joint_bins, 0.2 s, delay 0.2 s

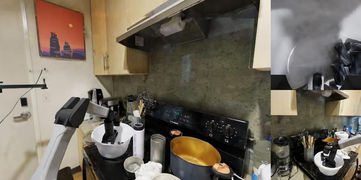R joints 20 121 93 -50 -3 -14, 381 140 39, 16 12 -98, 57 -82 -1, 33. Camera 11 -435 517, 73 67 -12, 67 -74 0

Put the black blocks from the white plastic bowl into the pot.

128 128 128 128 128 128 114
